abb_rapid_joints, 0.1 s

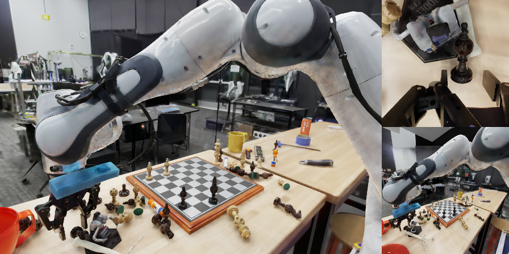R joints 20 34 15 -96 -7 126 28, 549 368 23, -9 -1 -100, -17 99 1, 46. Camera 28 472 416, 71 -66 -24, -67 -74 5
MoveAbsJ [20.1,34.2,15.2,-95.6,-7.5,125.7,28.1], vmax, fine, tool0;
g_MoveTo 45.8;

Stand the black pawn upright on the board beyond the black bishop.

MoveAbsJ [20.4,33.5,14.8,-97.9,-8.1,127.7,29.0], vmax, fine, tool0;
g_MoveTo 45.9;
